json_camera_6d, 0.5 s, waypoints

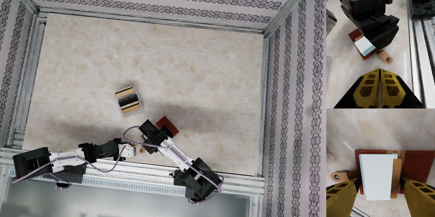R -29 143 1429, -9 5 99, 74 -67 10, 81. L -139 179 1407, 75 -3 66, 7 100 -4, 0. Camera 1451, 0 -18 -98
{"right": {"position": [-0.029, 0.143, 1.429], "rotation": [-0.668, -0.744, -0.021, 0.738, -0.666, 0.105], "gripper": 0.081}, "left": {"position": [-0.139, 0.179, 1.407], "rotation": [0.653, -0.075, -0.753, 0.070, 0.997, -0.038], "gripper": 0.000}}

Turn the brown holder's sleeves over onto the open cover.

{"right": {"position": [-0.030, 0.144, 1.428], "rotation": [-0.669, -0.743, -0.016, 0.738, -0.667, 0.106], "gripper": 0.071}, "left": {"position": [-0.139, 0.179, 1.407], "rotation": [0.652, -0.076, -0.754, 0.071, 0.997, -0.039], "gripper": 0.000}}
